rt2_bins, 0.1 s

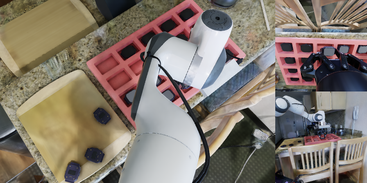R 643 -216 62, -2 0 -100, -60 80 1, 61. Camera 308 -38 848, 35 0 -94, 0 -100 0

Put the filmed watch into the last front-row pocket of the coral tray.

0 129 127 126 128 128 128 111
